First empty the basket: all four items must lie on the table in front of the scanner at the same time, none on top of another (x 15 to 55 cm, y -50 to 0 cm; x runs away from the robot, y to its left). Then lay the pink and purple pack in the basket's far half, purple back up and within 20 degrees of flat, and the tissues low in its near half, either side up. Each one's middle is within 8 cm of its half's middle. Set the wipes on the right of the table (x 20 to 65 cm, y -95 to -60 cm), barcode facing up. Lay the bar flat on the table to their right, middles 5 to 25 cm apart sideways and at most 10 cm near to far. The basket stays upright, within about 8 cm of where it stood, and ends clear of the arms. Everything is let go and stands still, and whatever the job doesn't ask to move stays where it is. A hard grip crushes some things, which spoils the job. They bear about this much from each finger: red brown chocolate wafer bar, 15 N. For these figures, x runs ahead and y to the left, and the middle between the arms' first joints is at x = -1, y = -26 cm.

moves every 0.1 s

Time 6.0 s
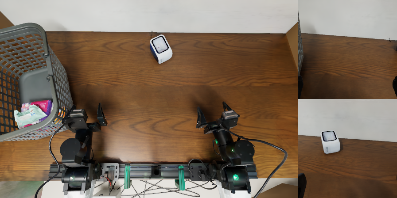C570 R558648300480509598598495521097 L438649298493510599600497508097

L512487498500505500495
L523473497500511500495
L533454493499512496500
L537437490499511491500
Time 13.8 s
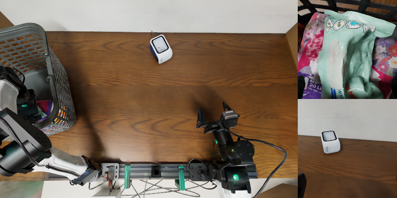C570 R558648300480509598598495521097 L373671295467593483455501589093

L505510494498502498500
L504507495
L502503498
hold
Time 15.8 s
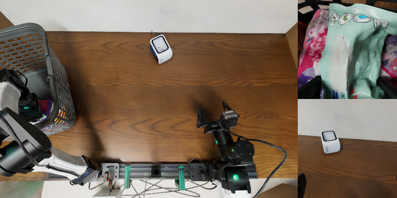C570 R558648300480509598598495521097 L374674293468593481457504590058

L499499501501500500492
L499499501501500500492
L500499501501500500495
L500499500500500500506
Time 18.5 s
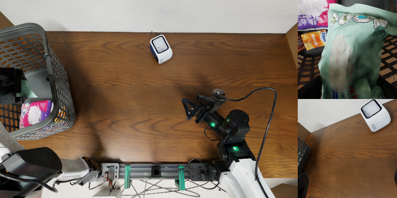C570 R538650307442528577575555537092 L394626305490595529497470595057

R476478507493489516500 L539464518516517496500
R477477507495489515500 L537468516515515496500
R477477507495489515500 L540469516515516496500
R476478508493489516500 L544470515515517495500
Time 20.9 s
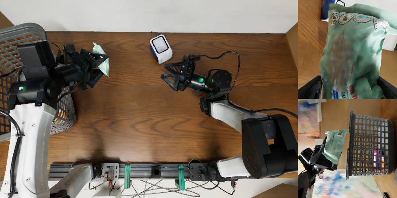C570 R510631325404492527494599509092 L463617324563549560533413536057

R488485504488489508500 L545509490507515488500
R490486504491491506500 L540508489505514489500
R493490502493493504500 L540511486504515489500
R495493501496495502500 L541510488506516488500
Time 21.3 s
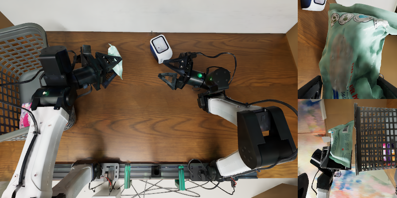C570 R508628326403488521488599499092 L474620325575535557529406520057

R495494501499496501500 L538510486504514490500
R495493501 L535512485501514490500
R496493501 L531512488501512491500
R496493501 L529514489500512492500
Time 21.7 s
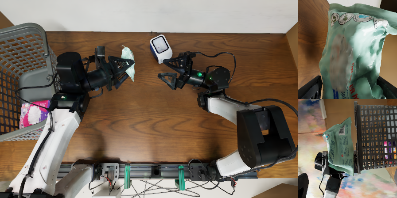C570 R507628326403488520487599498092 L484621323583523550523403507057

R497495500 L525517490498511493500
R498498500 L519514491497509495500
L517512491497508496500
L516509491499507496500
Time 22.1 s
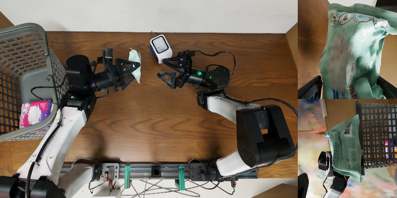C570 R507627326403488518487599499092 L489624323587518545518402504057

L515509491499507497500
L514511491498507497500
L514511492499506497500
L514511492499506497500
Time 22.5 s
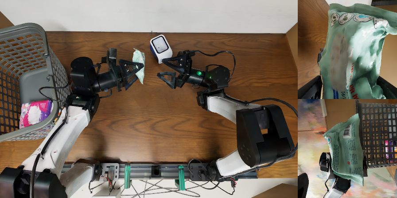C570 R507627326402487518487599499092 L492624323589515543516401501057

L511510492497505498500
L508509492496505499500
L507506492497504499500
L507506492498504499500
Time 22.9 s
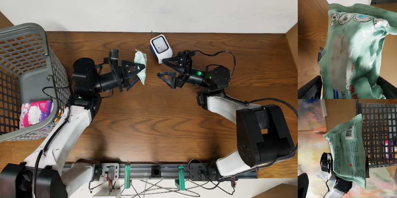C570 R507627326402487518487599499092 L493625322590514541515401501057

L506506493498504499500
L506506493498503499500
L505505494498503500500
L503503496
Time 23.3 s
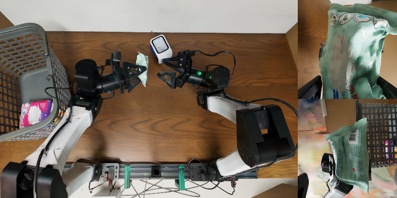C570 R507627326402487518487599499092 L495627321591514538515401502057

L501501498
hold
hold
hold
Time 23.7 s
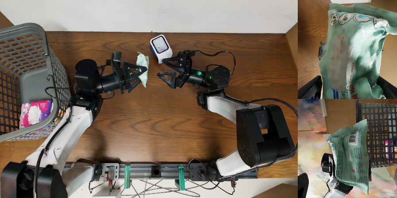C570 R507627326402487518487599499092 L495627320592514538514401503057

R489498502499501500500
R478497505
R473496507499501500500
R476495509
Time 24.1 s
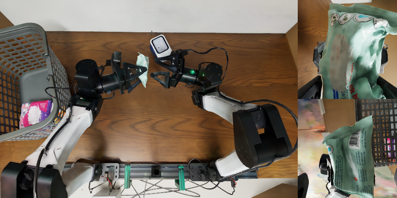C570 R499626326402488515488599496092 L495627320591515538515401503057

R482498510500504500500
R488499509500504500500
R490499508500504500500
R492500508500504500500
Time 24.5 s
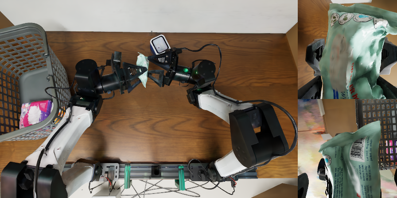C570 R494625327402488516487599496092 L495627320591515538515401502057

R492500507500503500500
R492501507499503500500
R492501507499503500500
R492501506499503500500
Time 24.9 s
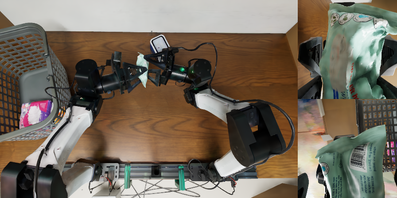C570 R491625328402488517487599496092 L495627320591515538515401502057

R495501506
R498501506
R500501505
R500501504
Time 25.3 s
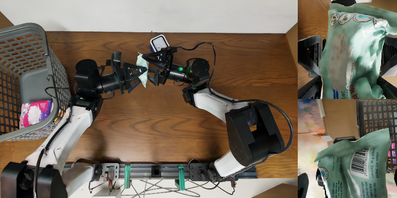C570 R490625329402488518487599495092 L495627320591515538515401502057

R500502504
R500502503
R500501503
R500501502
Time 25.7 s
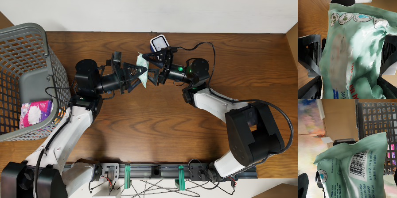C570 R490625330403488519487599495092 L495627320591515538515401502057

hold
hold
hold
hold
R500500500500500500495
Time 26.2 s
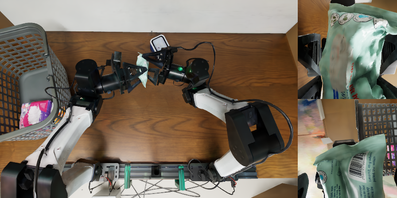C570 R490626330403488520487599496091 L495627320591515538515401502057

R500500500500500500495
R500500500500500500493
R500500500500500500493
R500500500500500500493
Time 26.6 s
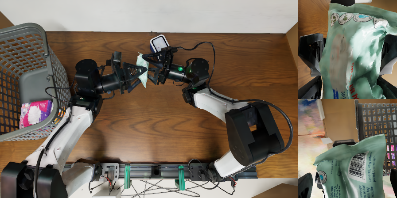C570 R490626330403488520487599496082 L495627320591515538515401502057

R500500500500500500493
R500500500500500500493
R500500500500500500493
R500500500500500500493
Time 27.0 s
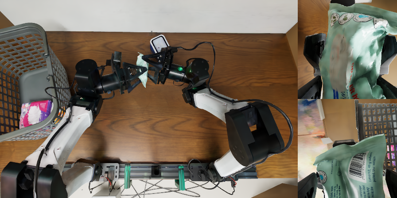C570 R490626330403488520487599496072 L495627320591515538515401502057

R500500500500500500493
R500500500500500500493
R500500500500500500493
R500500500500500500493
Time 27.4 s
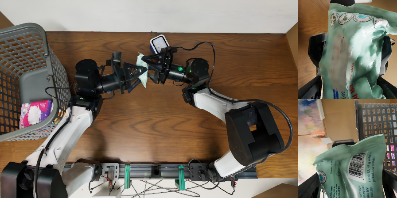C570 R490626330403489519487599495063 L495627320591515538515401502057

R501499500500500500493
R501499500500500500493
R501499500500500500493
R501499500500500500495
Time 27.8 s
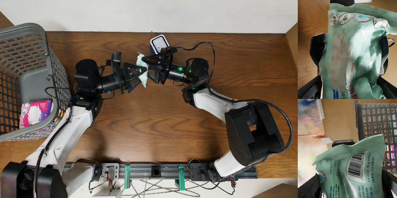C570 R490626330403489519487599495060 L495627320591515538515401502057

R501499500500500500495
R501499500500500500506
hold
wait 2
L500500501500500499529
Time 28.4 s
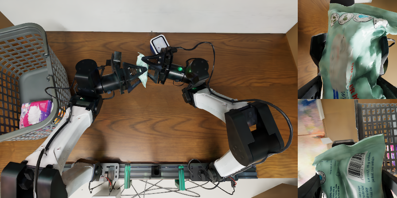C570 R490626330403489520488599495060 L495627320591515538515401502063

L500500501500500500529
R500498499 L500500500500500500516
R500498499
R500498499
R500498499
R500498499 L486499495
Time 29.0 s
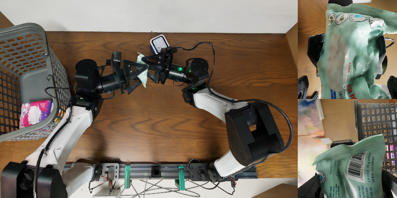C570 R490626330403489520488599495060 L495627321591514538515401502086

R500498499 L472497490
L472495489
R512500497 L468489493505498503500
R524501495 L465489498504496507500
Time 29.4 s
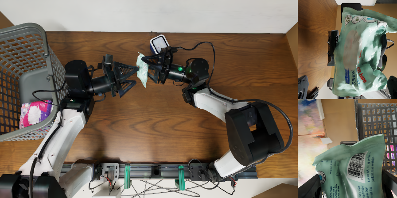C570 R491625330403488519487599496060 L486629318590520539516402512086

R530504492 L461483505507494510500
R529514492498501493500 L460469510515494513500
R523521492498501487500 L459464511518495516500
R518518491503501487500 L464468510518496516500
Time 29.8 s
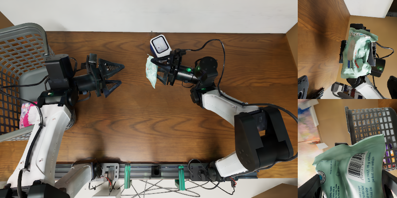C570 R499631331403498523495599489060 L473626319584531544526405518086

R516516489509500486500 L462470510517496518500
R515520488508500483500 L459476510513494520500
R514518488509499484500 L459480512512494519500
R514512490514498485500 L458481513512494520500
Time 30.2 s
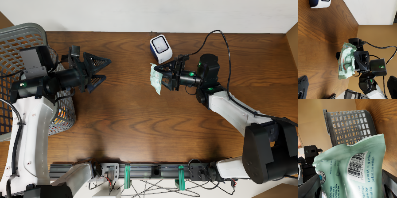C570 R503640327404516522513598484060 L462620321576542550539409516086

R516510493514499484500 L455483512510494521500
R515508496514499485500 L456484511509494520500
R516505499515500485500 L453485510508495521500
R517506500514500484500 L452487508506495521500
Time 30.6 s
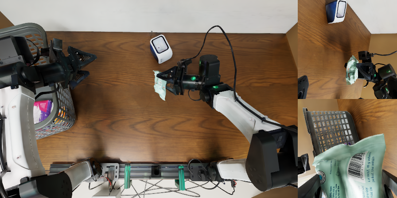C570 R508647323408532521530594486060 L449616322565553555553417518086

R517507500512500484500 L452489508506495520500
R517508502512499484500 L451491506505495521500
R518509502511499483500 L449492504503495521500
R519509502510499483500 L449493504503495520500
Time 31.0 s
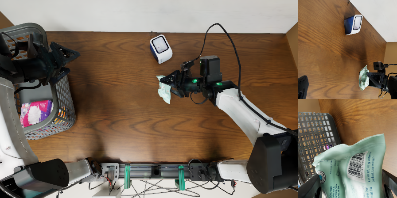C570 R513653322415548521547588489060 L435614324551563559565427521086

R520509502509499483500 L449496502502496520500
R521508502509498483500 L449499498500496520500
R521509502508498483500 L448501497500497521500
R521509502507498484500 L448504495499497520500
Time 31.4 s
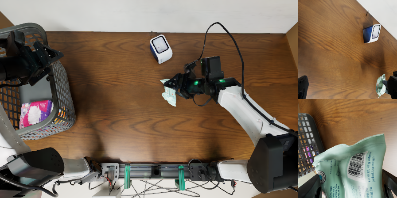C570 R518658321423560521560579491060 L422614323539571559574438525086

R521510502506498483500 L449507492497498520500
R522512501505498483500 L449510490495498519500
R517507503505499488500 L462506493497499515500
R518509502504499488500 L464509490496500514500
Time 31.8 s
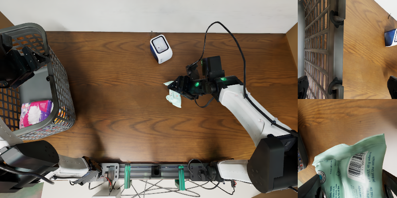C570 R524662320434572521573568495060 L408618321525579556583453530086

R520511500502499487500 L463512486495501514500
R522514499502499484500 L457515483493500516500
R517509501502499488500 L466511487495500513500
R518510501502499488500 L469514485493502512500
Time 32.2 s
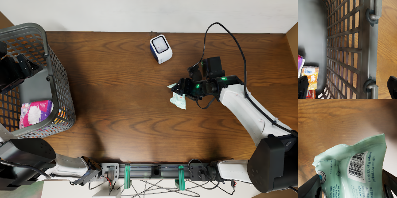C570 R529666319444580521582557497060 L398623317516585550588465532086

R520512500501499486500 L468517481491502512500
R523515499500499484500 L463524477489502512500
R518512501500499488500 L471519481491502509500
R519513501500499487500 L474523478489503508500
